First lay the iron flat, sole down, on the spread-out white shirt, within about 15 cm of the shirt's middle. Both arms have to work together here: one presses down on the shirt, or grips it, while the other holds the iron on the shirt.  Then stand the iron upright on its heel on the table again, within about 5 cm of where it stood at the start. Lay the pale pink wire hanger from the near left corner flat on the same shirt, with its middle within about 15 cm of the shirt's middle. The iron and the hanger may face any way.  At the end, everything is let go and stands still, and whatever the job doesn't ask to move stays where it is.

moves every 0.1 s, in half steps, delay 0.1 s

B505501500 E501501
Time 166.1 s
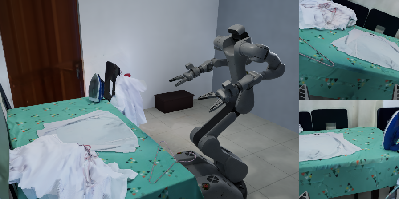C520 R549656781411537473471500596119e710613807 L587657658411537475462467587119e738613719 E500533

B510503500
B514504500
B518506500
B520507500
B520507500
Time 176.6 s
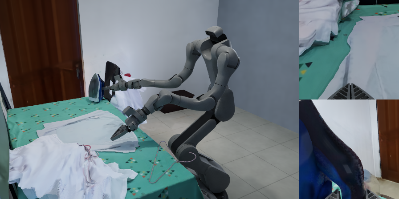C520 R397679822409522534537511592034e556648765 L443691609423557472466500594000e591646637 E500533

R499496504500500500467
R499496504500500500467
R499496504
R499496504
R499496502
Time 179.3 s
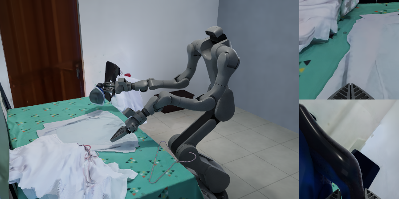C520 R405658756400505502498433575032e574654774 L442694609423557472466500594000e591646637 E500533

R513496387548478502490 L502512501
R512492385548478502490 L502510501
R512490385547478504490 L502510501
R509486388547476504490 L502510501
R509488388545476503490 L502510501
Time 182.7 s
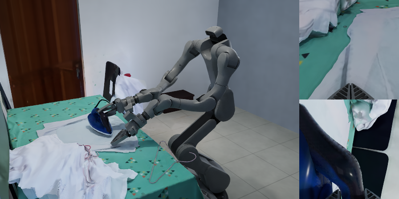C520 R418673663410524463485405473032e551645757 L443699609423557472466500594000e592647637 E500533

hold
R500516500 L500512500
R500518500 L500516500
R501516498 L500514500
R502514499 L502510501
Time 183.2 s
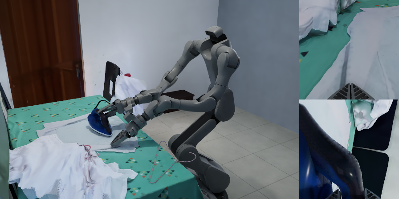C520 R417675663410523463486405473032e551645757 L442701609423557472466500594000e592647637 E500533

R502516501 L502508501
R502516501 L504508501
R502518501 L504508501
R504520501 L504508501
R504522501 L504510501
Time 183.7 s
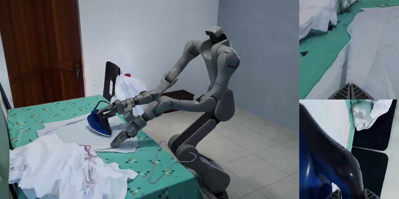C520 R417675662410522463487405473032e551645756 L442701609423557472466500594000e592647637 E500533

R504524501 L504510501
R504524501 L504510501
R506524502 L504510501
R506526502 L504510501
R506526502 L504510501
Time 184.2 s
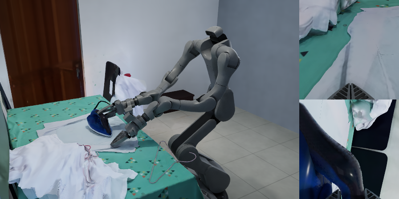C520 R417675662410522463488404474032e552645755 L442701609422556472466500594000e592647637 E500533

R506526502502500494490 L504510501
R506526502502500494490 L504510501
R506528502502500494490 L504508501
R506528502502500494490 L504508501
R500500500500500500490 L500500500500500500500
hold
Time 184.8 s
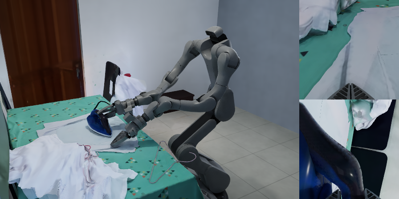C520 R417676662410521463488404474032e552645755 L442701609422556472466500594000e592647637 E500533

R500504500 L502500501
R499506502
R501506502
R501506502 L502504501
R499508502 L502504501
R499506502 L502504501
R499506502
R500506500
R500504500
R499504502
R499504502
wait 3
R499504502
R497506503497500497490
R497508503
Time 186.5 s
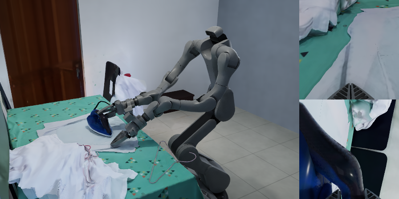C520 R417676662410522463488404474032e552645755 L442701609422556472466500594000e592647637 E500533

R499508504497500497490
R499508504495500496490
R499508504
R499508504497500497490
R497510503
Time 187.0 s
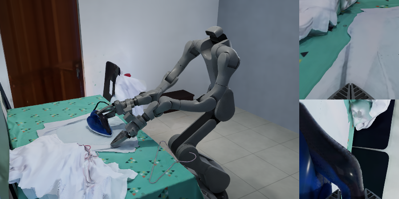C520 R416677663410522462486404477032e552646755 L442701609422556472466500594000e592647637 E500533

R499510504497500497490
R500500500500500500490
R500500500
hold
hold
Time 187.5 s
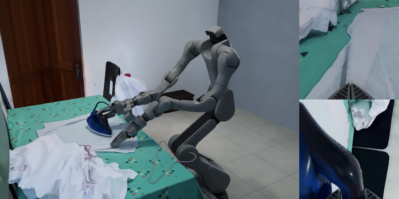C520 R416677663410522462485404478032e552646756 L442701609422556472466500594000e592647637 E500533

hold
R500486500 L500486500
R499472502 L500472500
R495454515498500501490 L506454495
R491438529 L511440491
R485434556489506503490 L528438483499504502514
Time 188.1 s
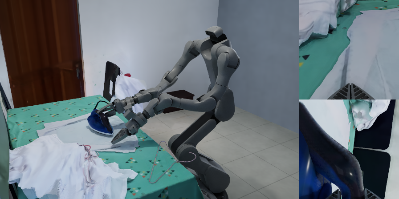C520 R416674665411525461483404477032e551646760 L443696609423557472466501594000e593647636 E500533

R483438576482510503490 L540442479499508502507
R484452602480510504490 L560454468499510502507
R485458617478510504490 L571464465499510502500
R486466623474512503490 L578472463499512502505
R490470616470514503490 L579472466499512502505
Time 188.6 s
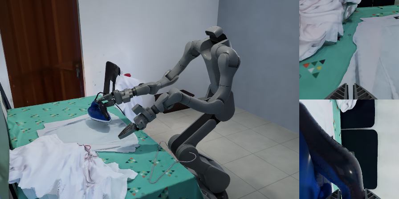C520 R412663689408519466482402495032e555648773 L457685604420557479474500597008e605648629 E500533

R491478612461518503490 L582472462498512501508
R492484610455520503490 L581474466498512501506
R494488609453520503490 L582474464498512501507
R495488607453520503490 L581474468498512499505
R492486608453522503490 L581476468498512499508
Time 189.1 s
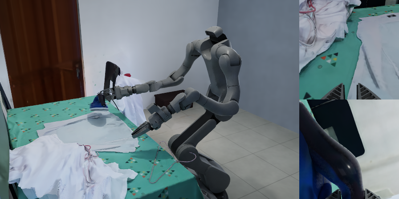C520 R408660719403509478484407533032e566651779 L477678595418556487485499599018e625645619 E500533

R492484608453522503490 L578476469499514502506e589458462
R492486610451522502490 L579480467498514501507e592452465
R492486610451522502490 L581486466496514501500
R490484610453522503490 L580496470498514501500
R489482612453522503490 L580504472499514502500
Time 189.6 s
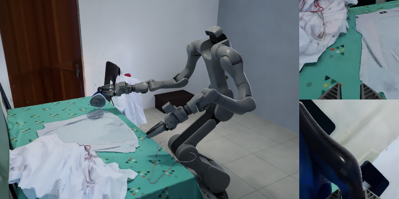C520 R405660749400505496493429570032e573654776 L497673587417556497496500600027e646635611 E500533

R489482614451524504490 L582512471500514500500
R489482612453524504490 L584516471500512500500
R487482611453524503490 L583518469500512500500
R487478613453524504490 L583520467498514499500
R484484614453522504490 L584518465498514501500
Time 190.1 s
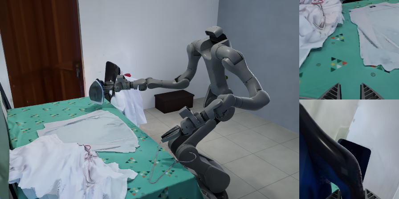C520 R402660779401508514510464593032e572654770 L518676579417555507508499600027e663625612 E500533

R483494612453522503490 L583516467498512501500
R481504611457522504490 L583516467498512501500
R481516611457520504490 L582514464499512502500
R485520598461518503490 L573512468499512502500
R485512585467516505490 L561508470498510501500
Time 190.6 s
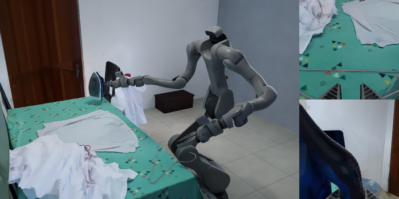C520 R399666809406518528529501596032e564652765 L538680571418555516519499598027e672618613 E500533

R483514564474512505490 L547504477498508501500
R485514556480510504490 L537504482498506501500e508474488
R489518530490506505490 L523500486e508472488
R493520515496504505490 L516500490
R494510505 L507496496
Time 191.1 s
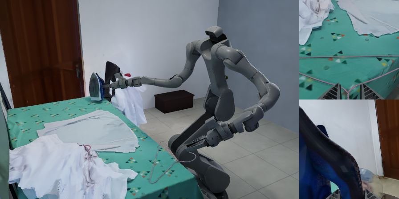C520 R397675822408523533537517592031e557649765 L549683567419555520524499597027e674613611 E500533

R497506503 L501492498
R499508504 L498492499e502480488
R499510504 L496492499e502476486
R501512502
R501512502
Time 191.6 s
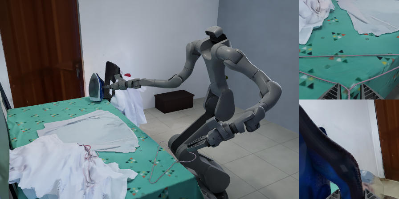C520 R397677822408521533536518591031e556648765 L549682567419555520524500597027e674610610 E500533

R501512502 L498496499
R501512502
R501510502 Le499484489
R501508502 Le498484491
R501508502 L501504502
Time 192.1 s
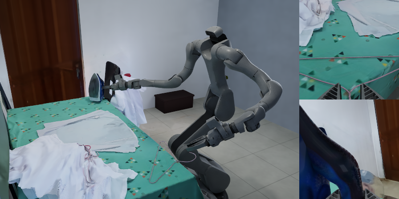C520 R397678822408520533536518591031e556648765 L549682566418554520524500597027e674609609 E500533

R501508502
R501508502
R503508503
R503508503
R501506502
R501506502
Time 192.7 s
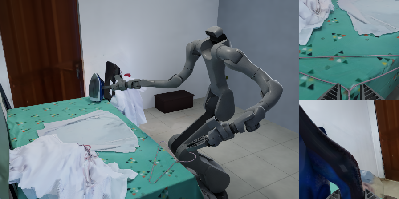C520 R396678822408520533537518591031e555648765 L549682567419554520524500597027e674608609 E500533

R501506502500500500514 L496504501
R501506502500500500514 L491512502
R501506502501500498513 L485520500499498498500
R501498502 L480524498
R508496500 L477530501499496498500
R518496497 L475534499499494498500
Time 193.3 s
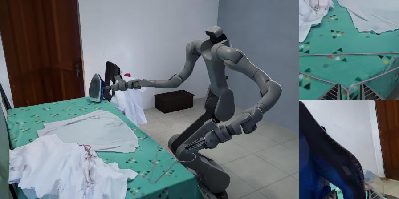C520 R397678822408521533536518591043e556649765 L546687568419556519523500597027e672609608 E500533

R533498489 L479538500499496498500
R544498484 L481538501499496498500
R561496477 L485532495
R575494473 L489528497
R581490468 L493522496
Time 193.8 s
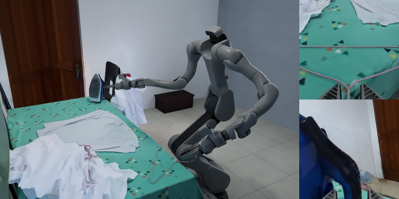C520 R407674820408520533537517591043e567652763 L542697569420557517520500598027e669613607 E500533

R579486467 L495518494
R574478468 L497512495
R574474470 L497508495
R562476475 L497504497
R551484478
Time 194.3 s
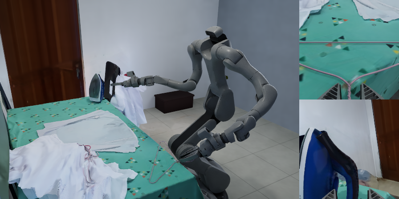C520 R425667813408520533537517591043e585656760 L541700569420557517520500598027e667615607 E500533

R534490483
R525496487
R513500491
R504504493
R502504494
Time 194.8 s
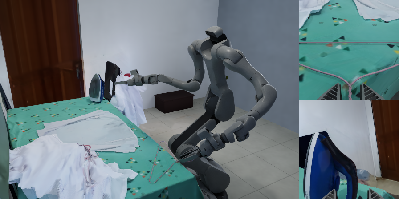C520 R431664811408520533537517591043e592656759 L541700568420557516520500598027e667615607 E500533

R502504494
R502504494
R500504494
R499502496
hold
hold
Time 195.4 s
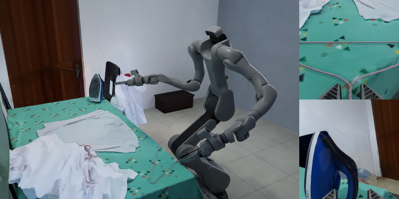C520 R431665810408521533537517591043e592656759 L541700568420557516520500598027e667615607 E500533

hold
L502502499
L502504499
L500504500
L499504502
L499504502
L500504500
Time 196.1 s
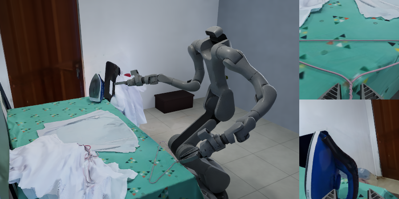C520 R431665810408521533537517591043e592656759 L541701568420557516520500598027e667616607 E500533

L500502500
L499502502
L499504502
L500504500
L500504500
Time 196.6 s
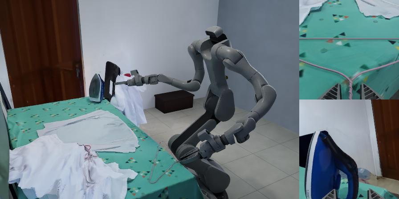C520 R431665810408521533537517591043e592656759 L541703568420557516520500598027e666616607 E500533

L499504502
L499504502500502500493
L499502502500502500493
L498500501500500500476
L498498501500500500480
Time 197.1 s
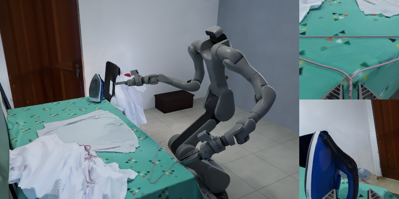C520 R431665810408521533537517591043e592656759 L541704568420557516520500598012e666617607 E500533

hold
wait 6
L500490500
L500478500
L500460500
L499450504
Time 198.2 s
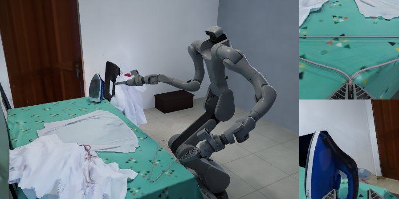C520 R431665810408521533537517591043e592656759 L541701568420557516520500598004e667615607 E500533

L488444513
L477442520
L459438531
L445438542
L436438547
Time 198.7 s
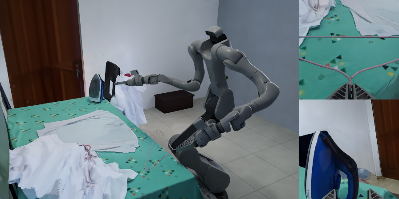C520 R431665810408521533537517591043e592656759 L534686573420557516520500598004e669611606 E500533

L431440548
L424442550499502502497
L421450553
L417462554
L414470556
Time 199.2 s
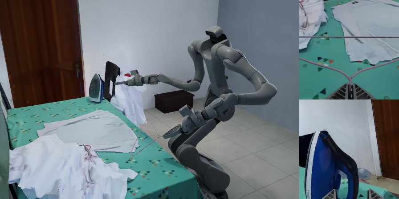C520 R431665810408521533537517591043e592656759 L516674586420558517520500598004e663611602 E500533

L410478556498502501497
L408480556
L407478553
L405476551
L405478551499502504497
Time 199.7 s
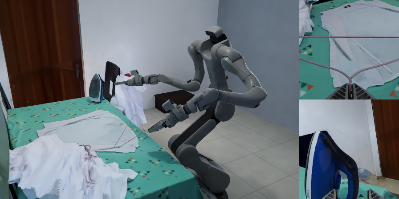C520 R431665810408521533537517591043e592656759 L496674602421559518522500598004e646615597 E500533

L403480550
L402486548e411538504
L403488550e409540512
L403494552
L403498550501500504497
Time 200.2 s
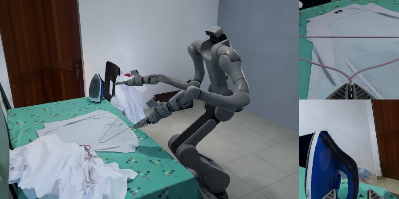C520 R431665810408521533537517591043e592656759 L474675618421559519523500597004e624623597 E500533

L405500551
L405500551
L406504555
L406504555
L406508555501502504497
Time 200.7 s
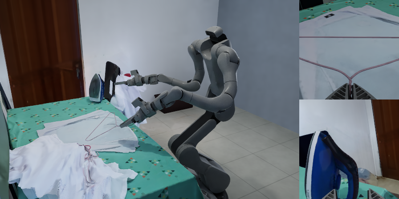C520 R431665810408521533537517591043e592656759 L453680632421559519523500597004e602628603 E500533

L406510555
L411520552
L413526553
L423532546
L433532542
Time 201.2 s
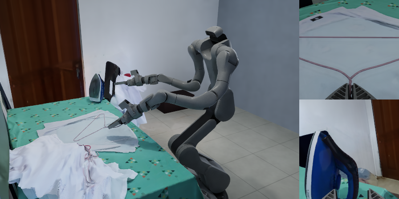C520 R431665810408521533537517591043e592656759 L433689645421558520524501597004e583628613 E500533

L445530536
L455524530
L467520519
L476518516
L487514509
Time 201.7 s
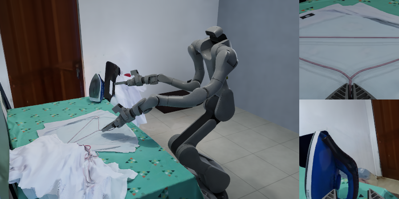C520 R431665810408521533537517591043e592656759 L423698652421558520524500597004e572625621 E500533

L492512506
L495508503
L498504501
hold
hold
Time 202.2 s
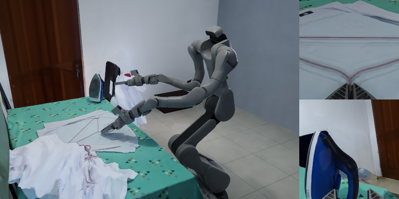C520 R431665810408521533537517591043e592656759 L422700653420557520524500597004e570625623 E500533

hold
hold
L498500501500502500523
L498500501500502500523
L500502500500500500518
hold
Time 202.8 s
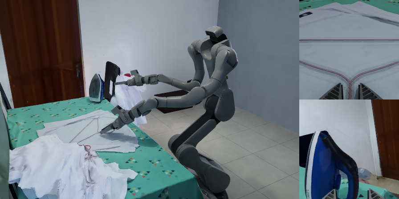C520 R431665810408521533537517591043e592656759 L421700653420557520525500597023e570625623 E500533

hold
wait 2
L504488499
L507476498
L515452492
L524438490
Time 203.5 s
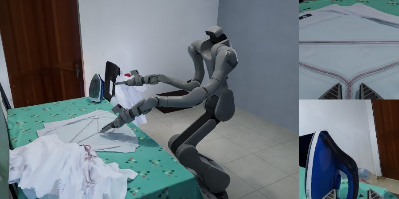C520 R431665810408521533537517591043e592656759 L422697653420557520525500597025e572625622 E500533

L549432483499500496500
L569436479498500493500
L583440475496500493500
L591446475497500491500
L582456477498500491500
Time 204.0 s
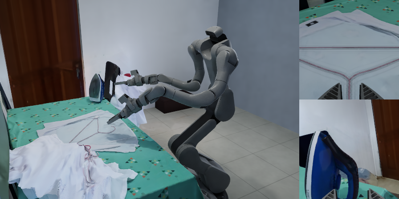C520 R431665810408521533537517591043e592656759 L437680649423560520525500597025e582628613 E500533

L570462482498500493500
L552474487
L536482490
L518492495
L507496498
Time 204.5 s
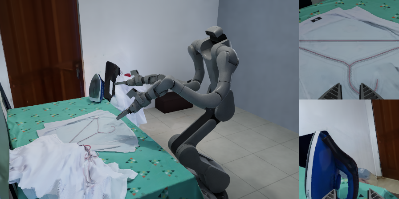C520 R431665810408521533537517591043e592656759 L450672646425563519525500597025e590629609 E500533

hold
hold
hold
hold
hold
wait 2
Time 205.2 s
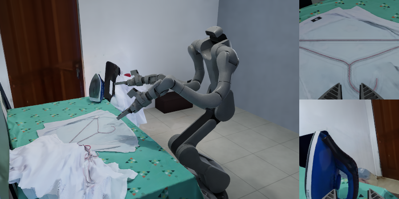C520 R431665810408521533537517591043e592656759 L451672646425564519525500597025e591629609 E500533

hold
hold
hold
hold
hold
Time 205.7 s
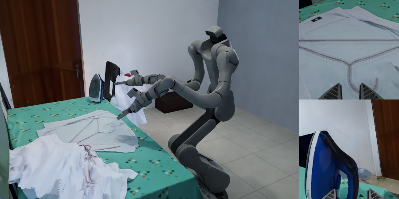C520 R431665810408521533537517591043e592656759 L451672646425564519525500597025e591629608 E500533

hold
hold
hold
hold
hold
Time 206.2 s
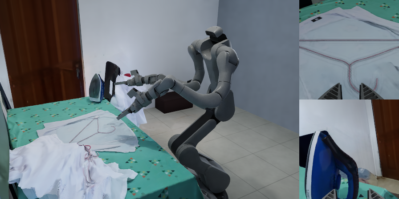C520 R431665810408521533537517591043e592656759 L451672646425564519525500597025e591629608 E500533

done
